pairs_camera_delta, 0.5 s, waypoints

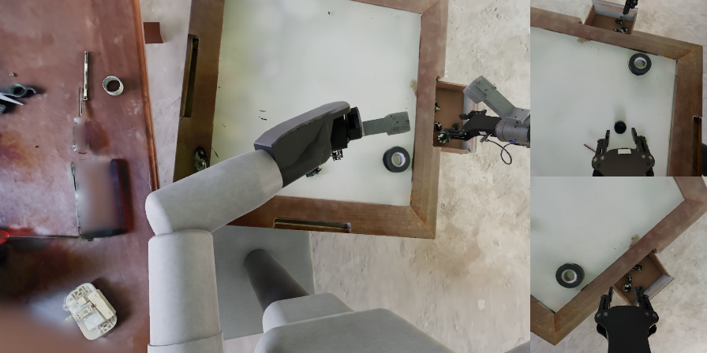R 523 -143 853, -19 -21 96, 73 -68 0, 49. L 184 -90 837, 17 -1 98, 18 98 -2, 52. Camera 849, 17 -5 -98

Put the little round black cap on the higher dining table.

R: position x=+0 y=+0 z=+0 grip=+1 | L: position x=-4 y=+1 z=+43 rotation rx=+0.1 ry=-0.2 rz=+0.1 grip=+1
